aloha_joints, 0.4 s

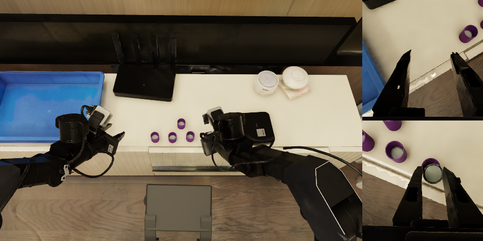R joints 31 110 -83 -5 -15 -4, 489 -98 72, 60 25 -76, 39 -92 1, 20. L joints -23 96 -60 -23 -2 16, 475 188 115, 68 -37 -64, -48 -88 1, 41. Camera 150 1 854, 44 0 -90, 3 -100 2
[-0.393, 1.681, -1.046, -0.395, -0.032, 0.286, 0.41, 0.536, 1.928, -1.441, -0.084, -0.260, -0.067, 0.20]

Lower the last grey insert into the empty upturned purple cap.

[-0.353, 1.662, -1.034, -0.383, -0.059, 0.293, 0.42, 0.533, 1.945, -1.434, -0.101, -0.259, -0.065, 0.13]
